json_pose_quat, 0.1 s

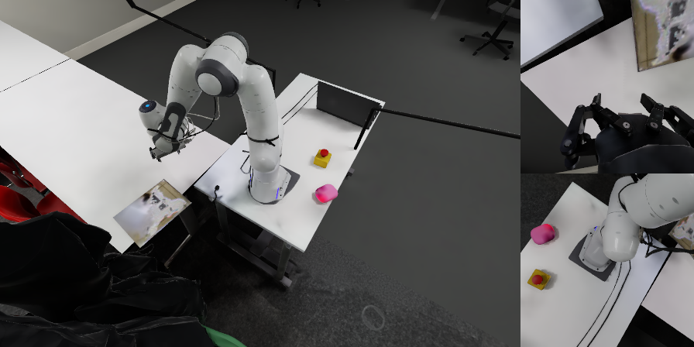R 480 133 85, 12 -5 -99, 42 91 0, 88. Camera -336 568 1052, 32 -50 -81, -84 -54 0
{"arm": {"position": [0.480, 0.133, 0.085], "rotation": [0.062, 0.215, 0.975, -0.014], "gripper": 0.088}}

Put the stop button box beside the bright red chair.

{"arm": {"position": [0.463, 0.095, 0.108], "rotation": [0.055, 0.241, 0.969, -0.005]}}
